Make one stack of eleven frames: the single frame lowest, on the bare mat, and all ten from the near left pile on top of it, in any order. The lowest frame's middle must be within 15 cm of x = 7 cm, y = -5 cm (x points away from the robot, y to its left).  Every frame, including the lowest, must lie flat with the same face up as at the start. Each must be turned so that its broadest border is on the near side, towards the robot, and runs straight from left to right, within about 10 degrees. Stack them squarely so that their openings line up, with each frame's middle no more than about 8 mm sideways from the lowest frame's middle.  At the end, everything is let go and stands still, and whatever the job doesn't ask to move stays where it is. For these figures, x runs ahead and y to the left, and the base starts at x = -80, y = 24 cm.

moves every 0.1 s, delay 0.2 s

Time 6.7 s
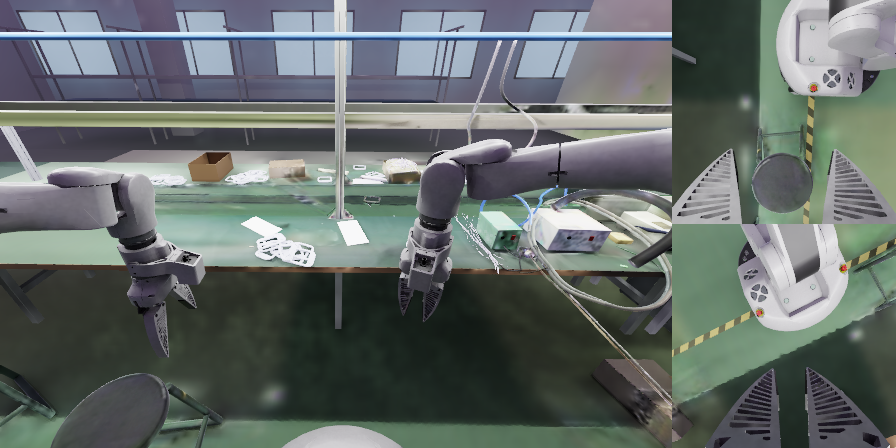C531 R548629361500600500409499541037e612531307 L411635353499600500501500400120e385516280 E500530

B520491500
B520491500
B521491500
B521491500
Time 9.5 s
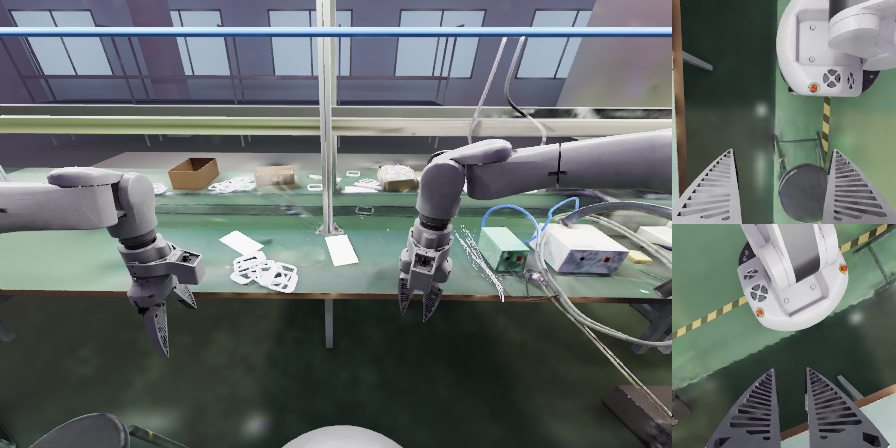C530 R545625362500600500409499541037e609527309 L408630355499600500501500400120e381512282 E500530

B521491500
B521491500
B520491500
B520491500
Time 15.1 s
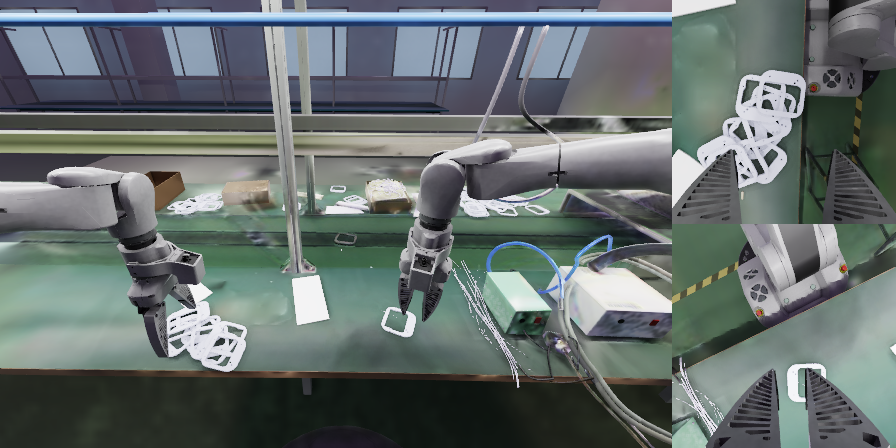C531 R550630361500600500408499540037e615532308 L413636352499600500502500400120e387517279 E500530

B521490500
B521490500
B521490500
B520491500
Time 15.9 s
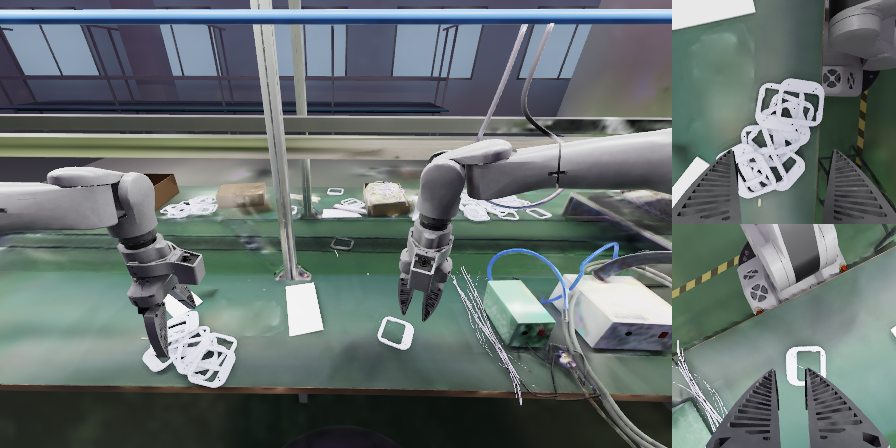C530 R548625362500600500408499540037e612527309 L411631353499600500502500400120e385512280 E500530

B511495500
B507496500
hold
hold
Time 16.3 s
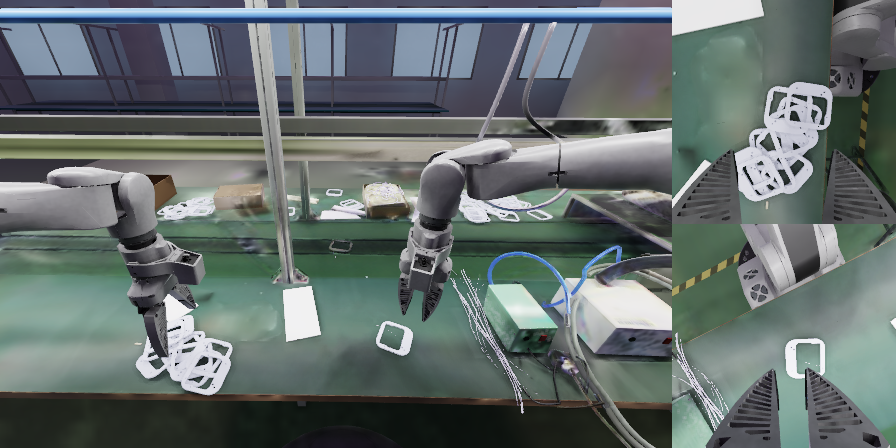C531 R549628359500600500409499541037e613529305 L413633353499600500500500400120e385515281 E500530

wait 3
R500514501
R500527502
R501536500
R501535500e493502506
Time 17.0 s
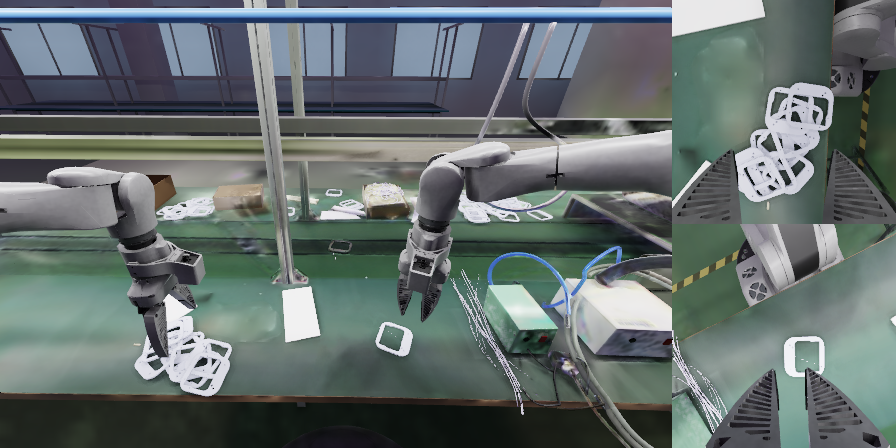C531 R545633363499600501408499540037e609533310 L409636354499600500501500400120e382517282 E500530

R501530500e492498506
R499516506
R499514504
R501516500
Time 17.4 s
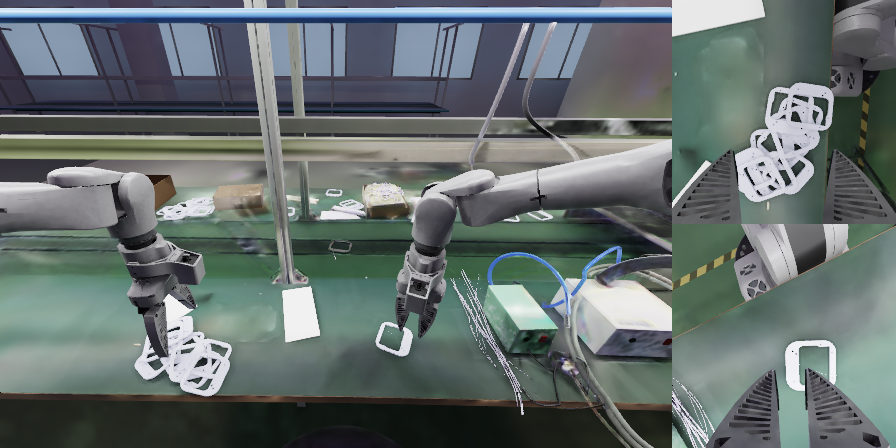C531 R545646364500600500408499540037e607535311 L409636354499600500501500400120e382517282 E500530

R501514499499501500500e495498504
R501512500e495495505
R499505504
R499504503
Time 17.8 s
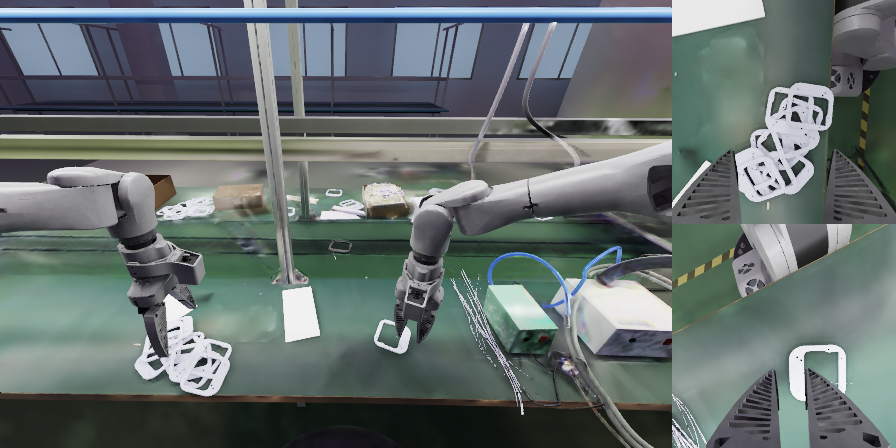C531 R546652364500600500409500540037e605536312 L409636354499600500501500400120e382517282 E500530

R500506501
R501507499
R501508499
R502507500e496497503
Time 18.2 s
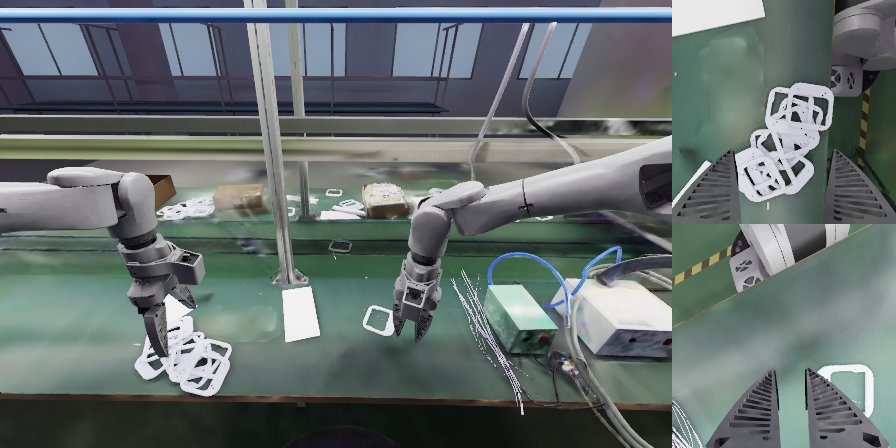C531 R545653365499600500409499541037e604535313 L409636354499600500501500400120e382517282 E500530

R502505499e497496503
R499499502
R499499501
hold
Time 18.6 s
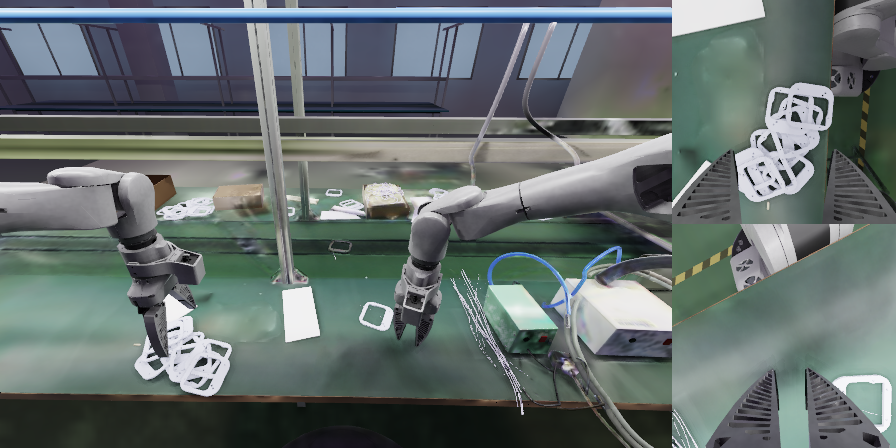C531 R546655364500600500409500540037e604535314 L409636354499600500501500400120e382517282 E500530

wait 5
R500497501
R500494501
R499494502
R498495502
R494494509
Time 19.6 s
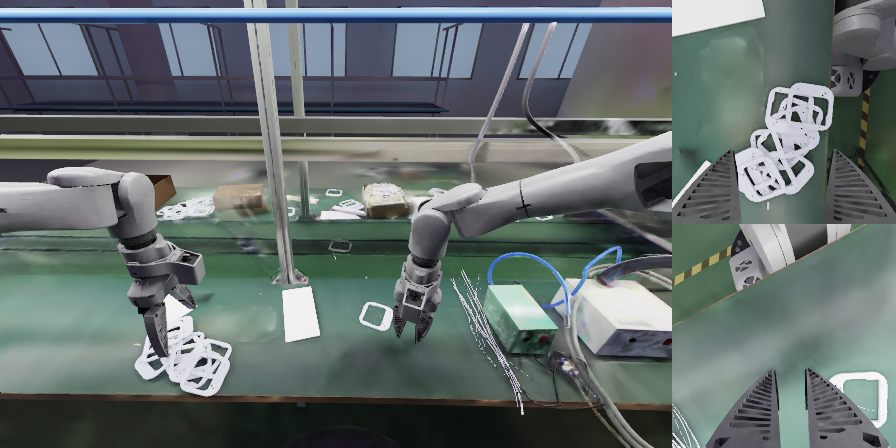C531 R546654365499600500409499541037e603534314 L409636354499600500501500400120e382517282 E500530

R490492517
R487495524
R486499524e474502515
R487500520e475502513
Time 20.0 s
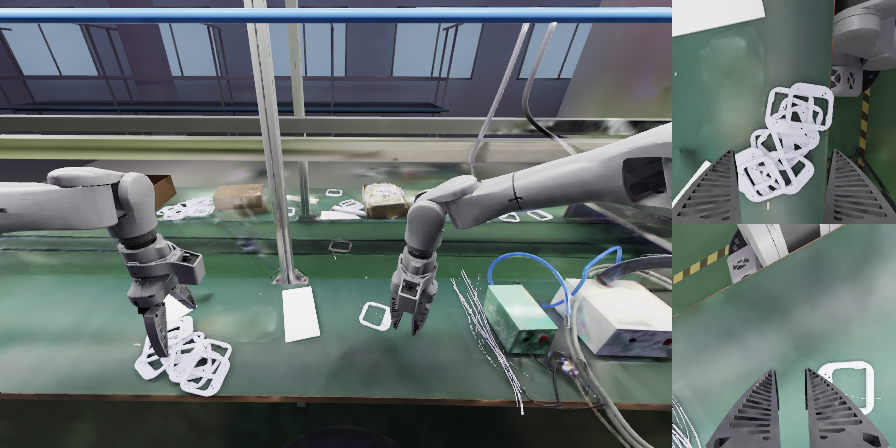C531 R543652371499600501409499542037e600534316 L409636354499600500501500400120e382517282 E500530

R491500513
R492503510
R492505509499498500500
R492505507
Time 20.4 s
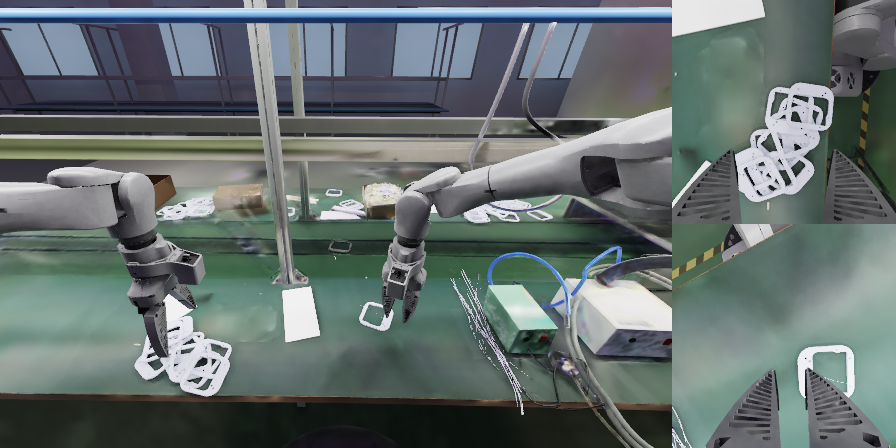C531 R540651379500600501409499541037e592535320 L409636354499600500501500400120e382517282 E500530

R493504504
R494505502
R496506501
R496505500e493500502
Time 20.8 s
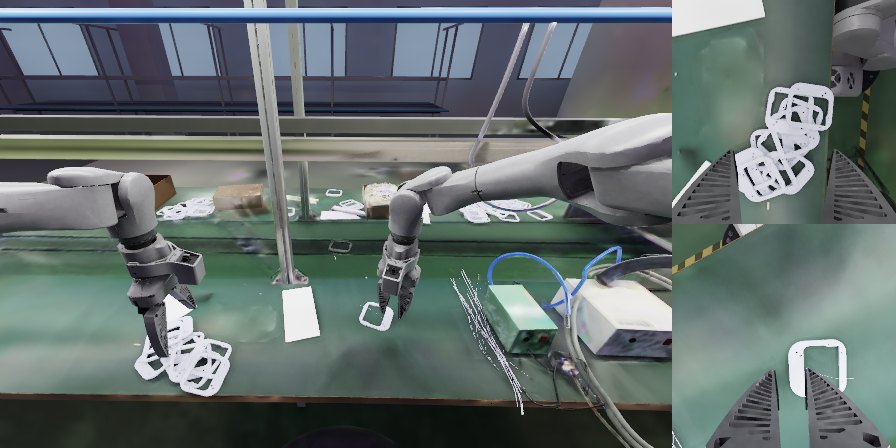C531 R538652382500600500409500540037e587538322 L409636354499600500501500400120e382517282 E500530

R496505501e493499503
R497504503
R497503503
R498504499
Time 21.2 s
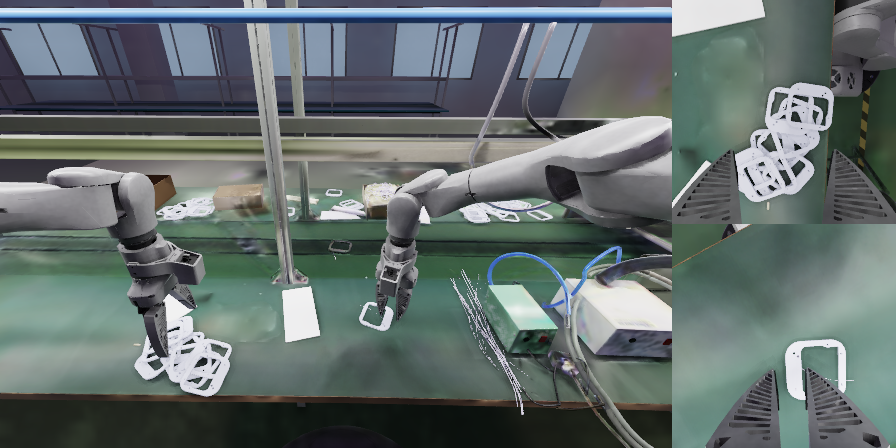C531 R537654383500600500409500540037e585538323 L409636354499600500501500400120e382517282 E500530

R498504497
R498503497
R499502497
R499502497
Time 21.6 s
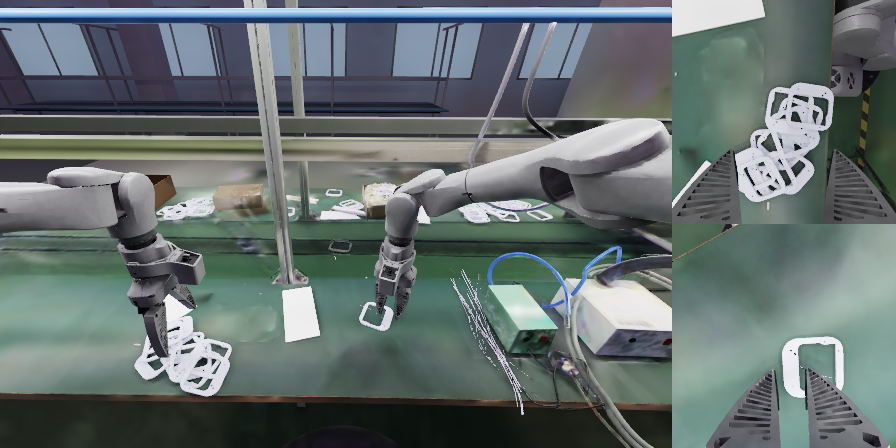C531 R536655384500600500408500540037e584539323 L409636354499600500501500400120e382517282 E500530

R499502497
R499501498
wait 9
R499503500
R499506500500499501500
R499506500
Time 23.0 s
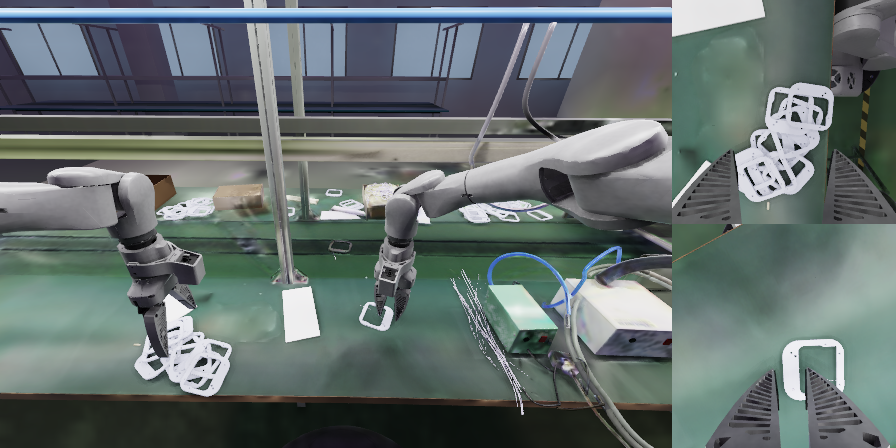C531 R536655384500600500408500540037e584539323 L409636354499600500501500400120e382517282 E500530

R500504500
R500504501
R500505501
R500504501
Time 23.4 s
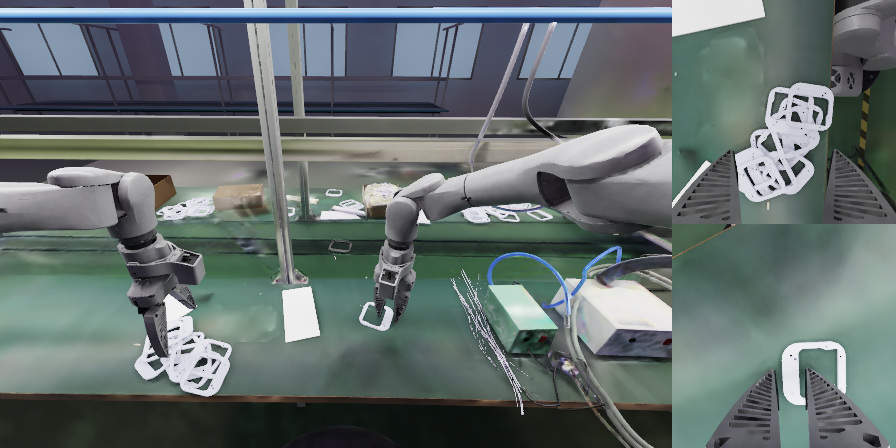C531 R536657383499600499408499539037e583541323 L409636354499600500501500400120e382517282 E500530

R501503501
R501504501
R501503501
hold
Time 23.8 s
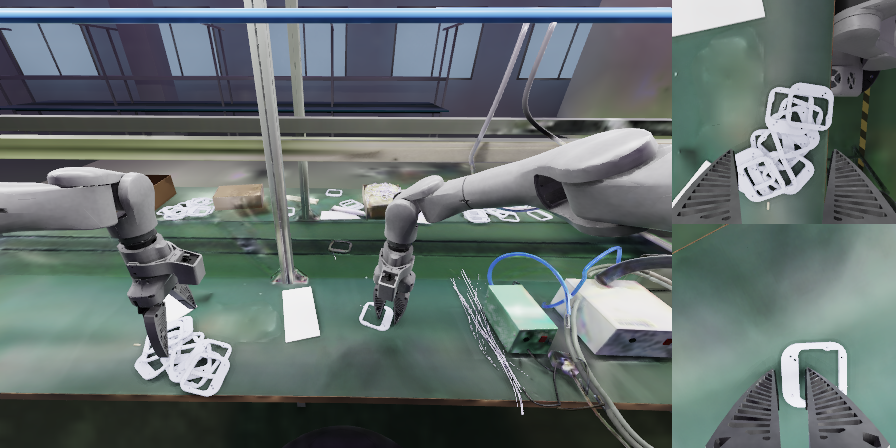C531 R536659383499600499408499539037e583541323 L409636354499600500501500400120e382517282 E500530

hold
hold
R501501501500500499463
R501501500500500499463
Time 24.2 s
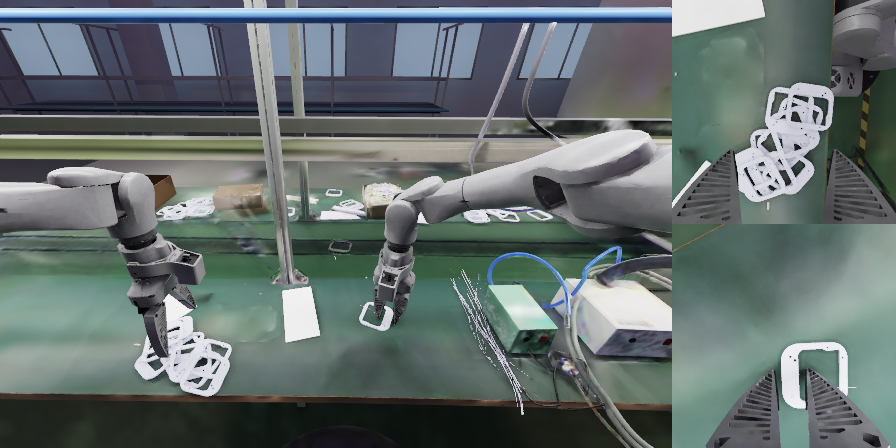C531 R536659383499600499408499539038e583542323 L409636354499600500501500400120e382517282 E500530

R500500500500500500481
R500500500500500500481
R501500500500500500481
R501496500
R500492500
R500479500
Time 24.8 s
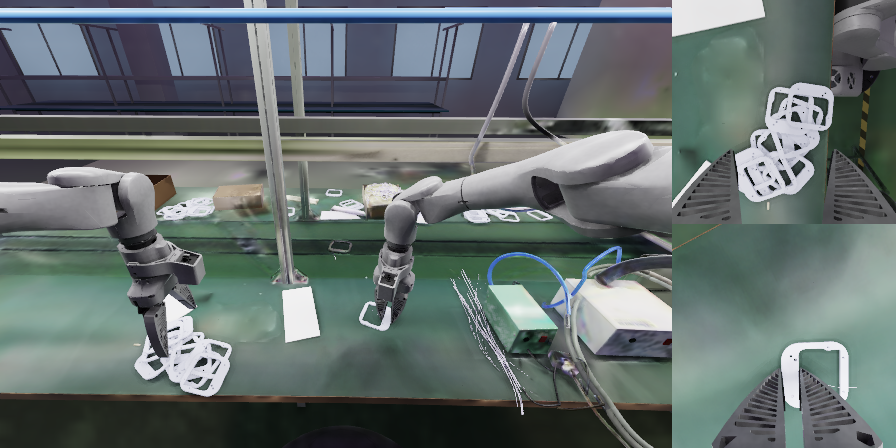C531 R536659384499600499408499539021e583541323 L409636354499600500501500400120e382517282 E500530

R500468501
R500476505
R500489505
R500497502
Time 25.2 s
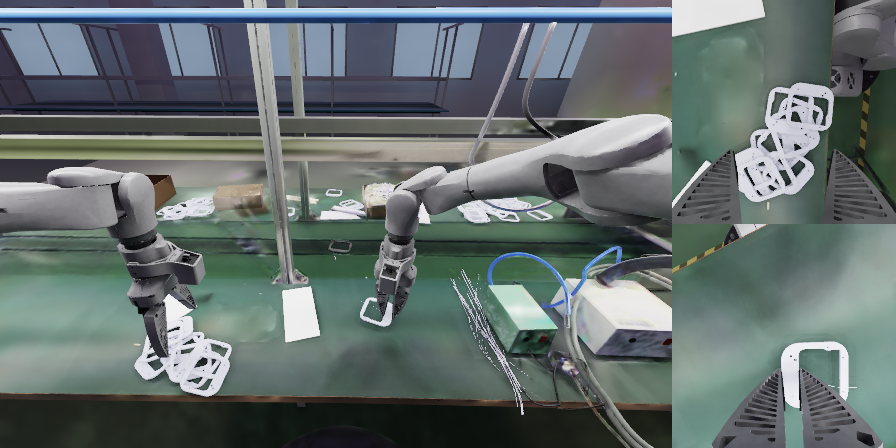C531 R536652383499600499408500538021e585538323 L409636354499600500501500400120e382517282 E500530

R500497502
R500497502
R500497502
R500498501
R499499501
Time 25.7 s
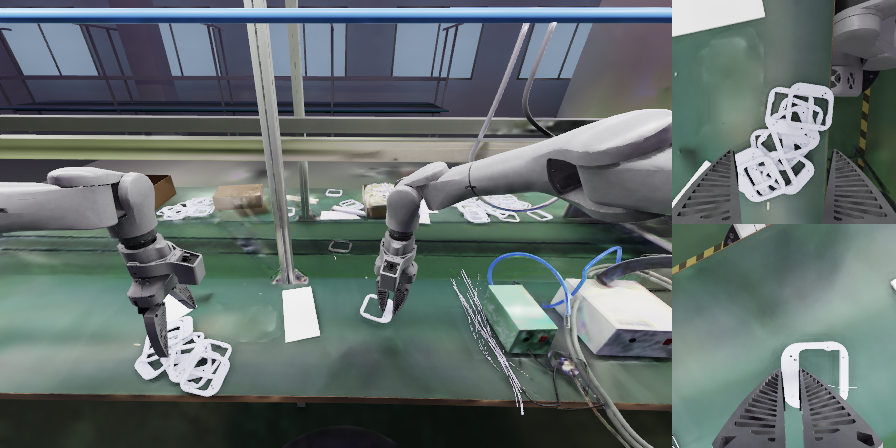C531 R536651383499600499408499539021e585537323 L409636354499600500501500400120e382517282 E500530

hold
hold
hold
hold
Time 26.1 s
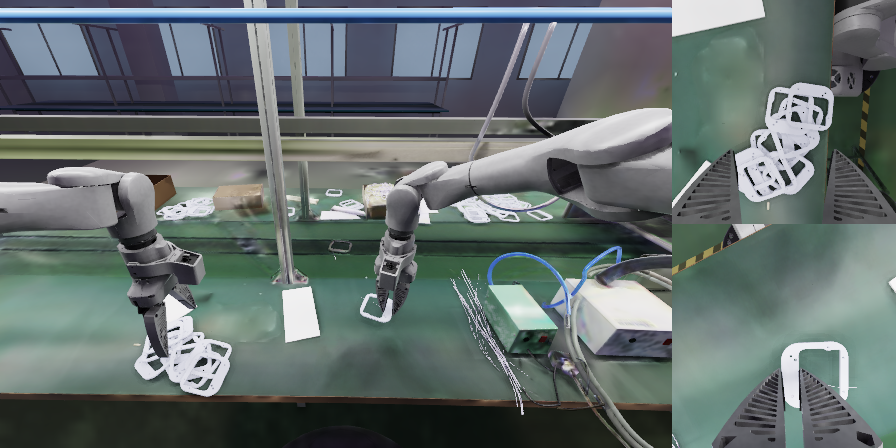C531 R536650383499600499408499539021e585536323 L409636354499600500501500400120e382517282 E500530

R490502491501508499490
R479503481501516499490
R475503476500518500490
R476503476500518500490
R484502485500512500490
R483503485500511500490
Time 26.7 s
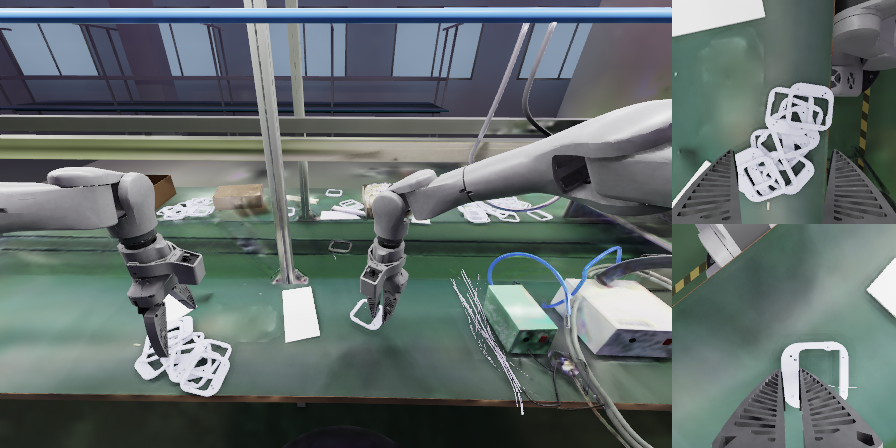C531 R527651376499600500418499558021e586534323 L409636354499600500501500400120e382517282 E500530

R477504481501514500490
R482504483500511500490e491497503
R486505485500512500490
R488505488501514499490
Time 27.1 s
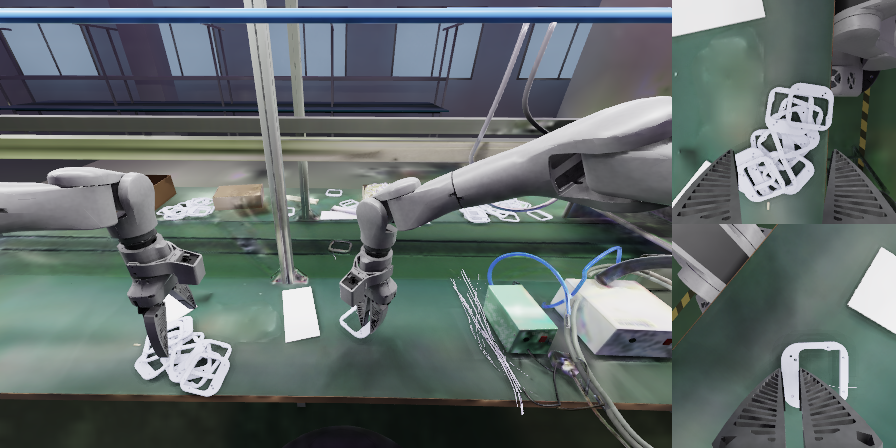C531 R520652369499600500431499572021e584534323 L409636354499600500501500400120e382517282 E500530

R489504490500511499490
R494505493500512500490
R496505496500517500490
R498505495500519500490
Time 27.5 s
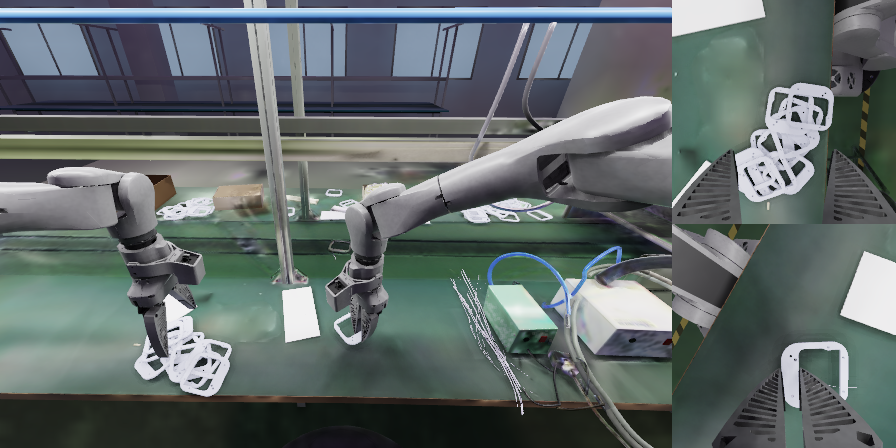C531 R515653365500600501445499584021e581534324 L409636354499600500501500400120e382517282 E500530

R499505496500519500490
R499505495500519499490
R500506496500519499490
R500507496499519500490
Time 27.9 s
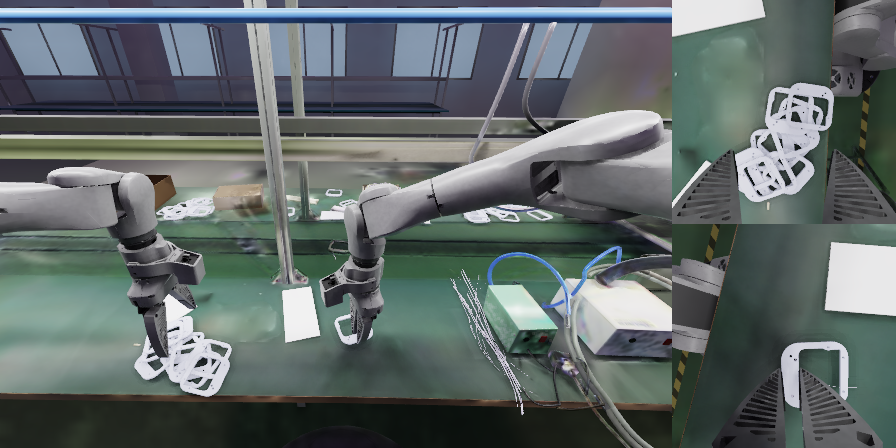C531 R513654364499600501470499595021e579538325 L409636354499600500501500400120e382517282 E500530

R500507496499520500490
R500508496500513499490
R501510495500505499490
R499509495
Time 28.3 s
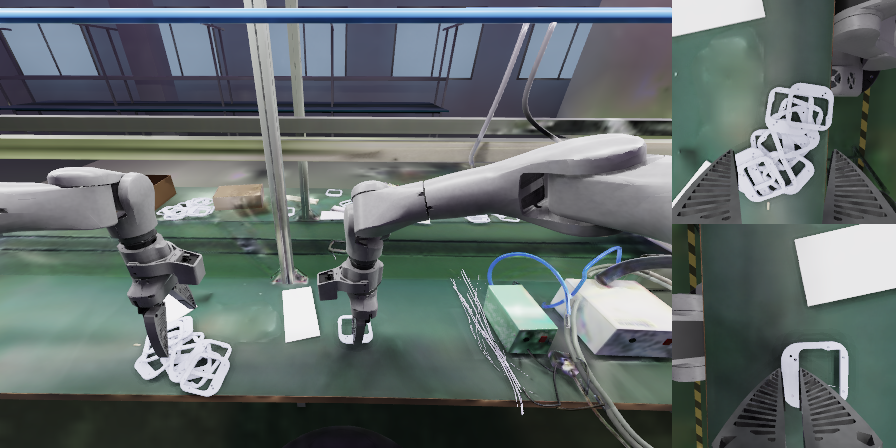C531 R512655363499600501496499600021e576544324 L409636354499600500501500400120e382517282 E500530

R498507497
R498506497500502500490
R497506497
R499507497e496497501
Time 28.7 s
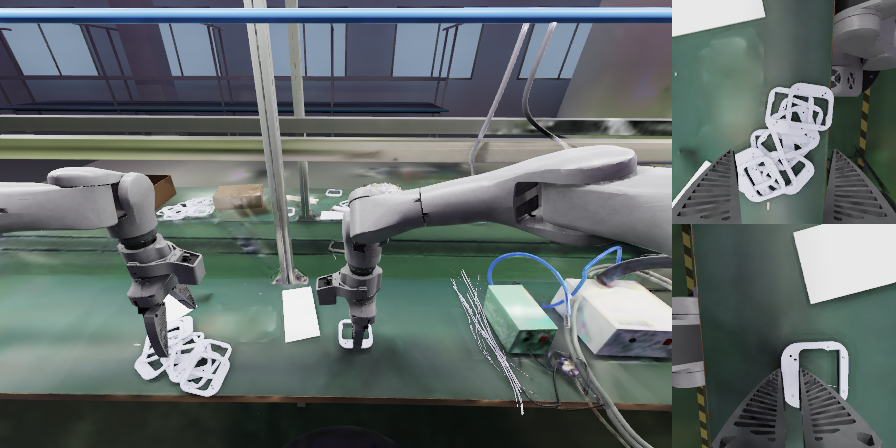C531 R512657362500600501499499600021e575547324 L409636354499600500501500400120e382517282 E500530

R499504498e497495502
R499500504
R499501502
hold
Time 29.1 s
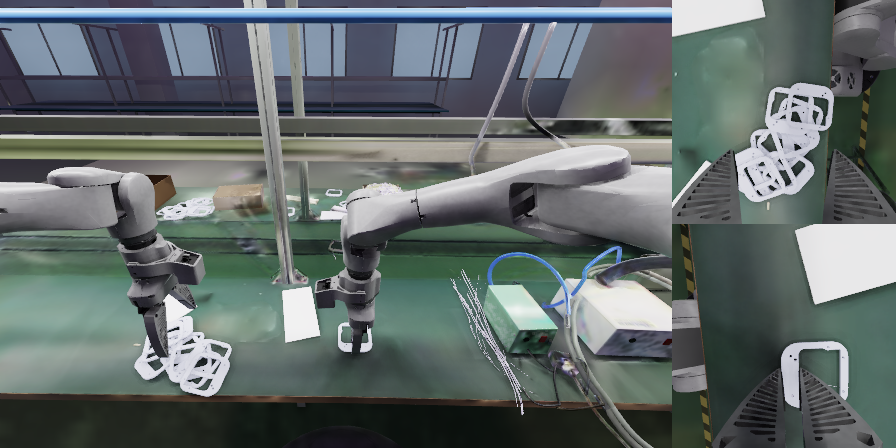C531 R512659361500600501501499600021e574547324 L409636354499600500501500400120e382517282 E500530

hold
hold
hold
hold
hold
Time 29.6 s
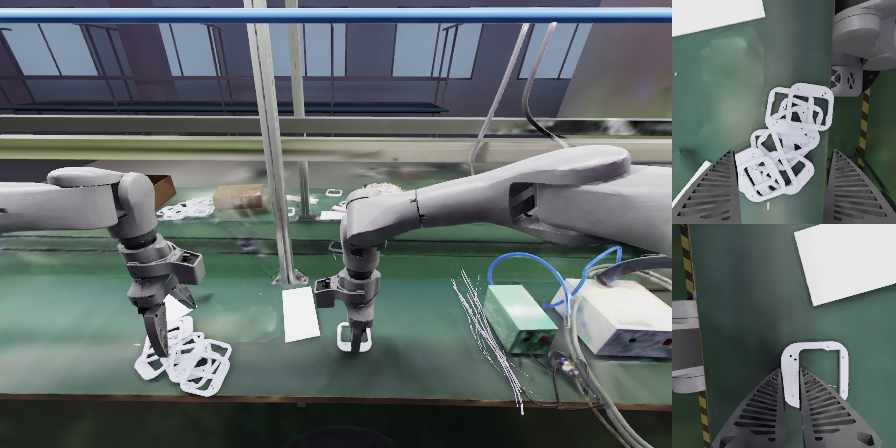C531 R511659361500600501500499600021e574547324 L409636354499600500501500400120e382517282 E500530

hold
R501500500500501500514 L510507498501501501460
R500500500500501500514 L520515496501502502460
R501493499499500500513 L526521494500503503460
R502487499 L528523494500502503460
R503485501 L525521494500502503460
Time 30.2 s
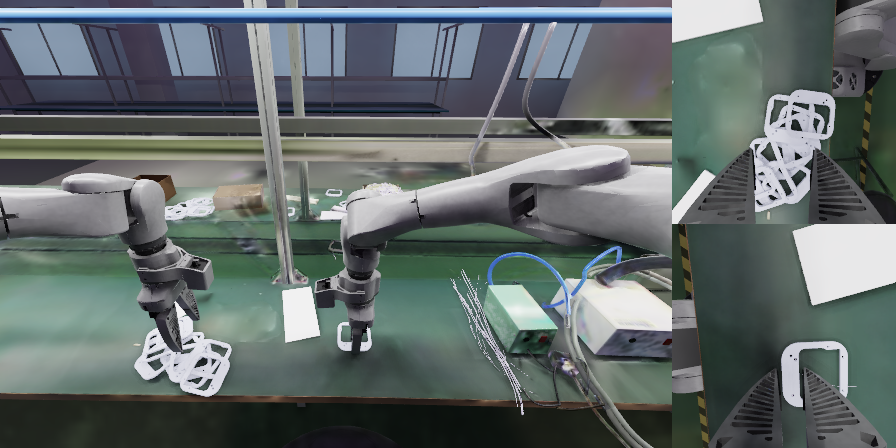C531 R511659361500600501500499600031e574546324 L414639354498600501500501400070e383518284 E500530

R512481500500501501500e515477501 L520520492501505507483e516498526
R521476501500501502500e526471499 L518519494502507511500e522497532
R527474508501500503500 L517508504503507509500
R530477505501500504500 L512511502502506507500
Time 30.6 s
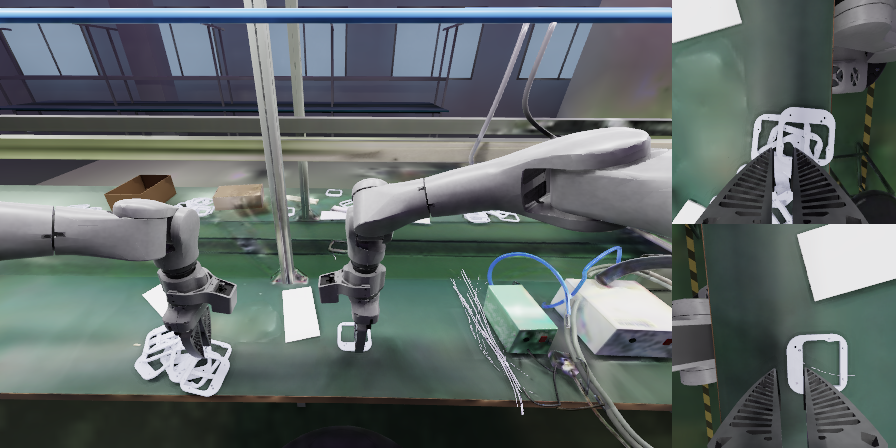C531 R514653360499600500500500600033e578541324 L422649351489599502495501400023e388520293 E500530

R531480504501501504500 L508514498501505506500
R532479504500501504500 L505509498501503504500
R532479504500500503500 L503503498
R530479505501500503500 L501501499e504494503
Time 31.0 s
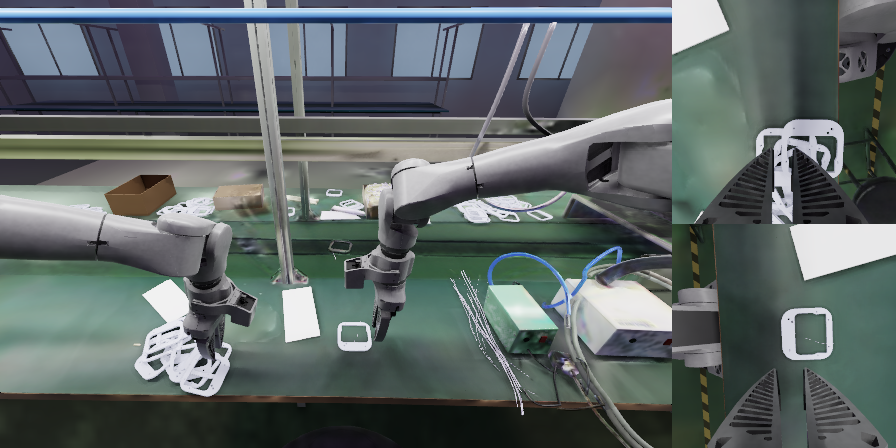C531 R526645361494600500500500600033e592532320 L426653352480598506488503401023e395521302 E500530

R530479505501500504500 Le504493503
R531479504500500504500 L501497504
R530479504500501504500 L500498502
R530478504501501504500
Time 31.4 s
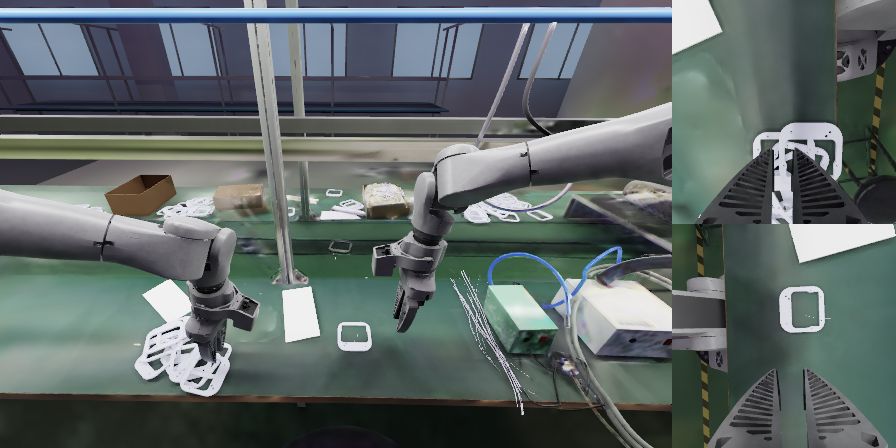C531 R539638362490600500500500600033e605527313 L427653351479598506487503401023e396520304 E500530

R530479504501500504500
R527480504501500504500
R517486503
R513489502500500506500
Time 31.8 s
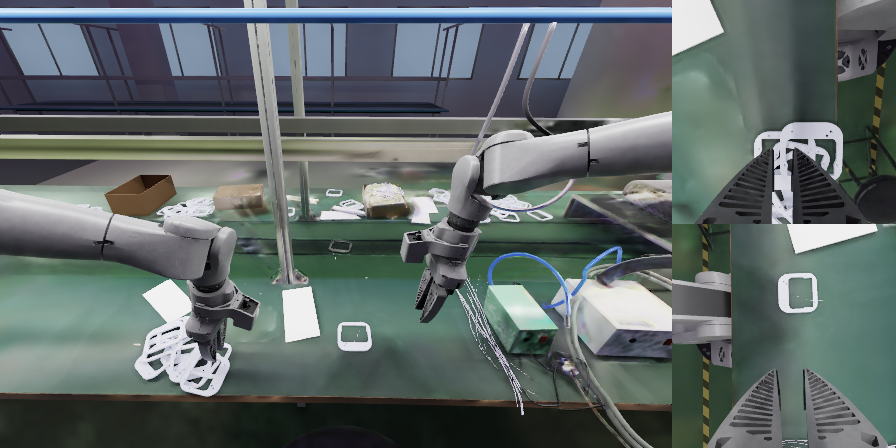C531 R551630363485599500500500600033e615523304 L426653351479598506487503401023e396520304 E500530

R513490501500500508500
R515490503501501508500
R512492502501500507500
R507495502500500504500
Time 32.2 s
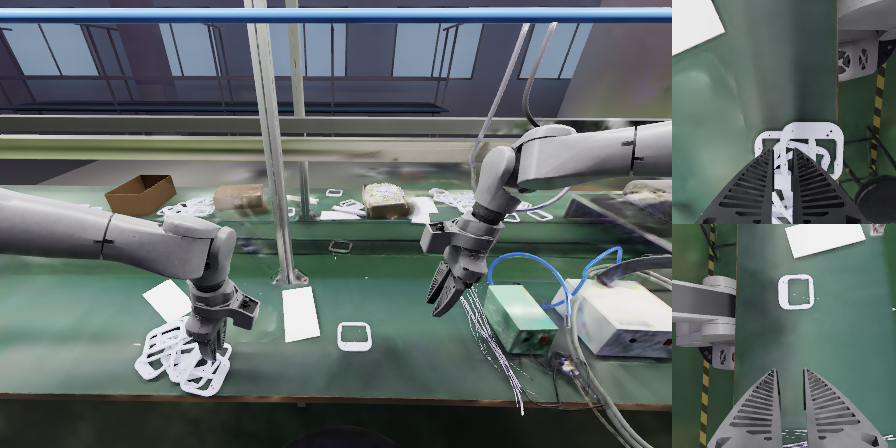C531 R557626364477597500499500600033e620524297 L426653352479598506487504401023e396519304 E500530

R506496502500500504500 Le503495502
R505496501500500506500 Le503495502
R506496501500501506500 L501498504
R506498500500500505500
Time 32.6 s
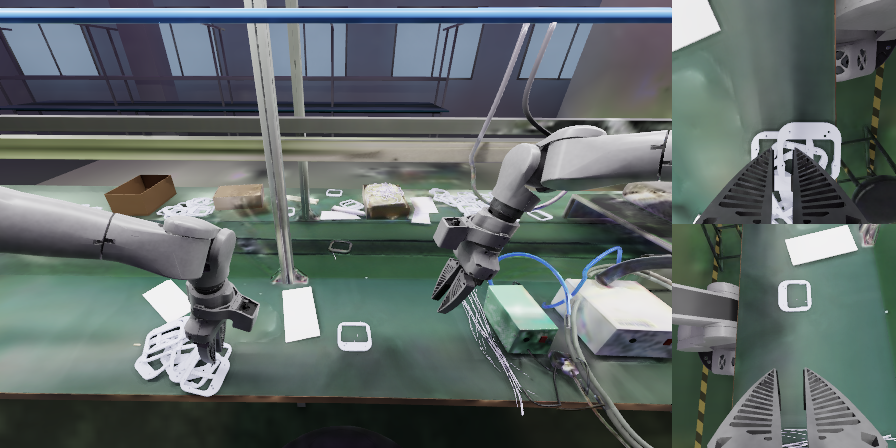C531 R560624365470595500499499600033e624526292 L426653351479598506487503401023e397519304 E500530

R505498499500500505500 L499502499
R505498499500500505500 L500502499
R505498499499500505500 L500501499
R504499500499500504500
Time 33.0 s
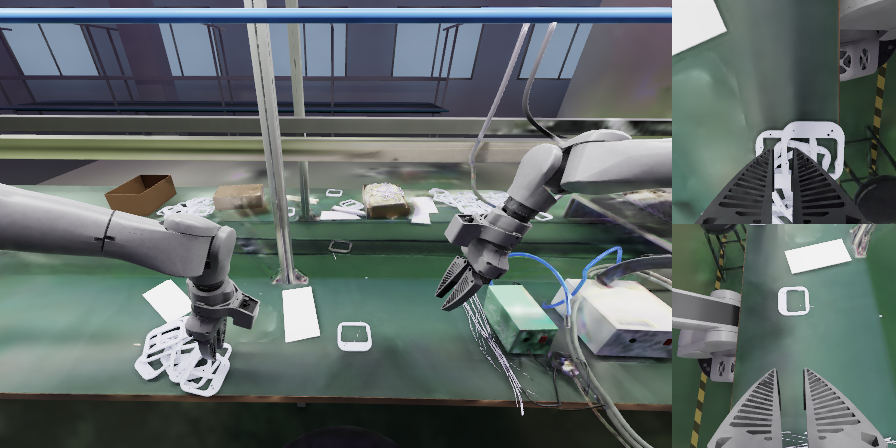C531 R561623365463593501499499600033e626528289 L426653352479598506487504401023e397518304 E500530

hold
Re500495499
R498498500e500495499
R499495503
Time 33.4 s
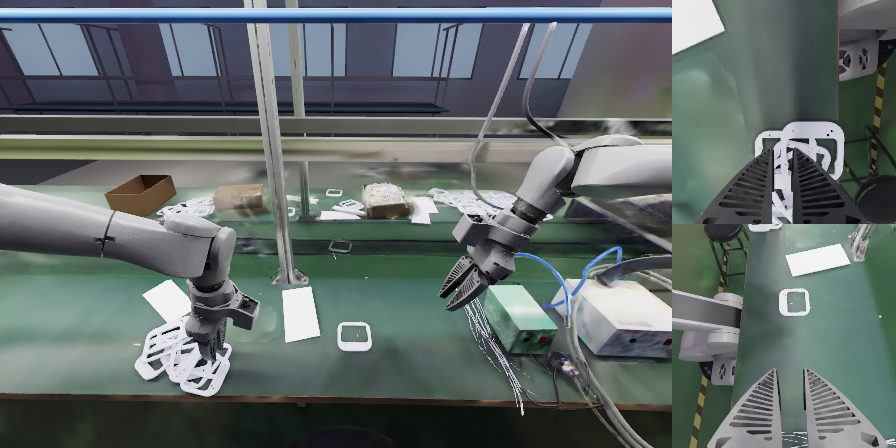C531 R563623364460592499499500600033e626529287 L426653352479598506487504401023e397518304 E500530

R499498502
hold
hold
hold
